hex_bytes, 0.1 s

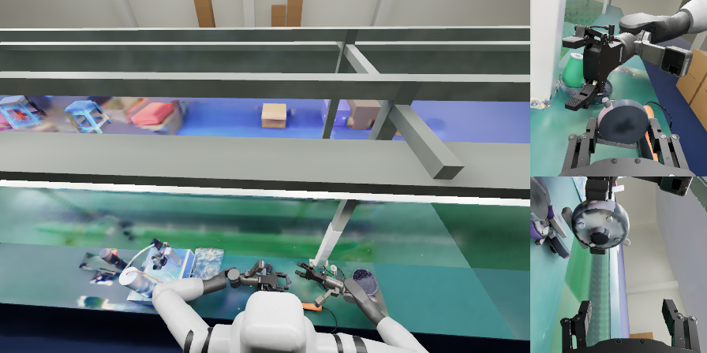R 155 1071 367, -91 3 42, 4 -99 16, 72. L 88 1086 307, 100 1 -6, -6 -24 -97, 52. Camera 1203, -1 72 69, 100 1 0

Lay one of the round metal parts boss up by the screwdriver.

8877D481E8038C97A3000800800800800800800D88
